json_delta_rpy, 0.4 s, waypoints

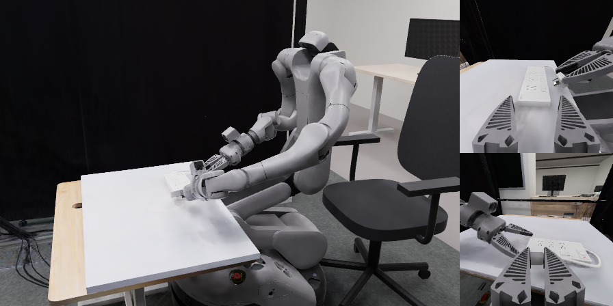R 455 -9 75, 89 18 -42, 19 -98 0, 34. L 529 43 29, 4 -88 -47, -100 -4 1, 119. Camera 867 1419 701, -32 -88 -34, -94 35 0

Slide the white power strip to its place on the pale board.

{"right": {"position": {"x": 0.6, "y": -1.2, "z": 2.4}, "rotation": {"roll": 0.0, "pitch": -0.4, "yaw": -0.1}, "grip": 0.17}, "left": {"position": {"x": 1.1, "y": -9.7, "z": -3.7}, "rotation": {"roll": 0.2, "pitch": -0.7, "yaw": -0.4}, "grip": 0.95}}
